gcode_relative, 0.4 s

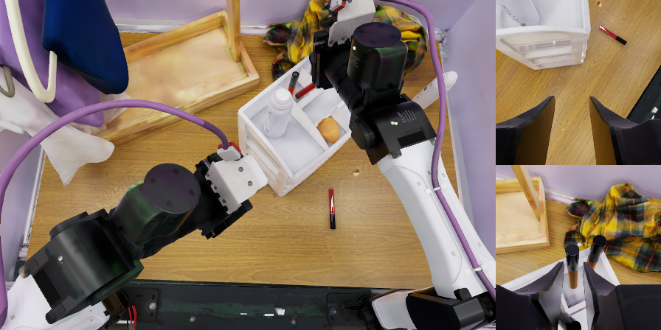R 502 -136 292, 88 26 -40, 30 -95 4, 21. L 228 15 311, 45 -67 -58, -83 -56 0, 39. Camera 146 -4 826, 24 0 -97, 2 -100 1

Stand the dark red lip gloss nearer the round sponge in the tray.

T1 G91 G1 X-46.5 Y-13.2 Z46.3 A-10.1 B-4.6 C5.0 S28.0
T2 G91 G1 X0.0 Y0.0 Z0.0 A0.0 B0.0 C0.0 S37.9
